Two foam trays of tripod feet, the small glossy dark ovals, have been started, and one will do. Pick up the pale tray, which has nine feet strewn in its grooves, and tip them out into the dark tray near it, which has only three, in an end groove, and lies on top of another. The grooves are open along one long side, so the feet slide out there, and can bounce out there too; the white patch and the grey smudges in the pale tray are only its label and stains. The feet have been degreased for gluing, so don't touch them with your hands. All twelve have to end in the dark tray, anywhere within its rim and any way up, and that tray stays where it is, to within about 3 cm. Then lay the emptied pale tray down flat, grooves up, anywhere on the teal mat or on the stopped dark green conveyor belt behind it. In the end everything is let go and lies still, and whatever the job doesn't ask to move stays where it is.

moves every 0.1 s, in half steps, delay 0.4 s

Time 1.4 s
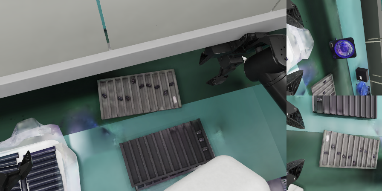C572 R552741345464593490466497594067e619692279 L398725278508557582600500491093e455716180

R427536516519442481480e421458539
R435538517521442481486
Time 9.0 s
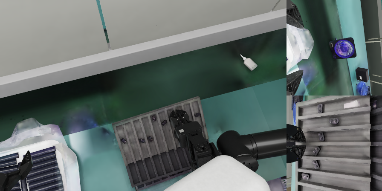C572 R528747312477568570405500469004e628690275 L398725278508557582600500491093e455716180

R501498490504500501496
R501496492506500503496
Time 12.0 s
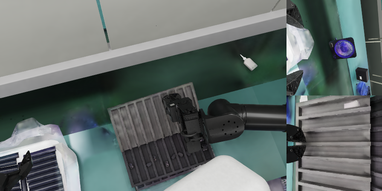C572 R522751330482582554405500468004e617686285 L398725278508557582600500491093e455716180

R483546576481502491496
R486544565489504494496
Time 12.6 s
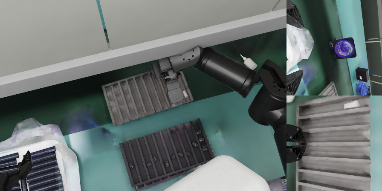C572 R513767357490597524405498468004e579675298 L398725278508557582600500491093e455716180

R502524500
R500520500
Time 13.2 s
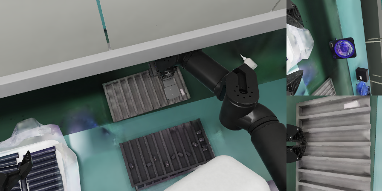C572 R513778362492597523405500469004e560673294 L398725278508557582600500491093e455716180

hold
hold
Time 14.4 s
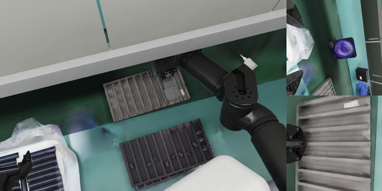C572 R513779361492597524405500469009e560674294 L398725278508557582600500491093e455716180

R503450494502500502540
R503432490502500502540
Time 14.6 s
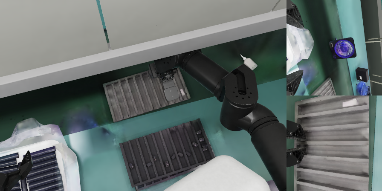C572 R513779361492597523405500469016e560674294 L398725278508557582600500491093e455716180

R512416486500500502540
R519408481500500502540
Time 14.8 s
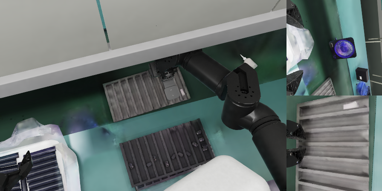C572 R513777361493597523405500469017e563673295 L398725278508557582600500491093e455716180

R527416482502498502537
R531430482502498502526
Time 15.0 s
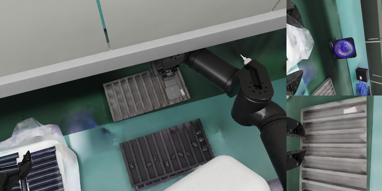C572 R514772360493597524405501469034e571673297 L398725278508557582600500491093e455716180

R525454483500500502513
R520466491
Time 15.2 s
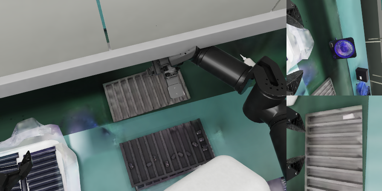C572 R516764359493597523405501470060e579672299 L398725278508557582600500491093e455716180

R509484495
R504492501
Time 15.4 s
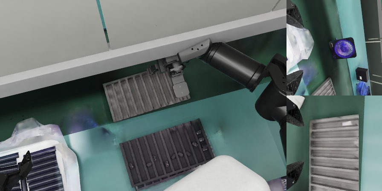C572 R519756357493597523405500469083e587672300 L398725278508557582600500491093e455716180

hold
hold
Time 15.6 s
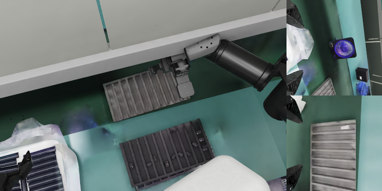C572 R522752355492597523405500469092e592671300 L398725278508557582600500491093e455716180

hold
hold
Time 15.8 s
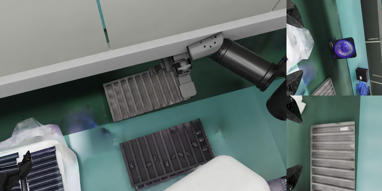C572 R522750355492597523405499469092e593671300 L398725278508557582600500491093e455716180

hold
hold
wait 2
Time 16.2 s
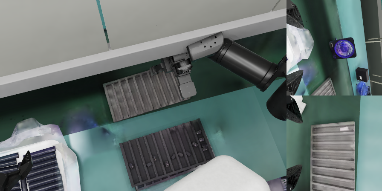C572 R522750355492597523405499469092e593671300 L398725278508557582600500491093e455716180

hold
hold
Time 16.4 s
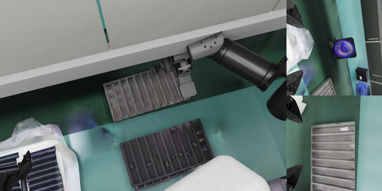C572 R522750355492597523405500469092e593671300 L398725278508557582600500491093e455716180

hold
hold
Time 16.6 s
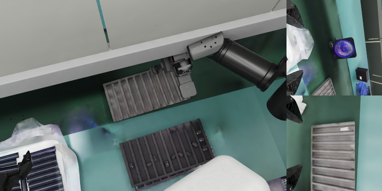C572 R522750355492597523405500469092e594671300 L398725278508557582600500491093e455716180

hold
hold
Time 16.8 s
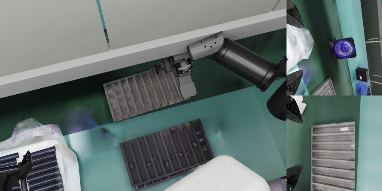C572 R523750355492597523405500469092e594671300 L398725278508557582600500491093e455716180

done
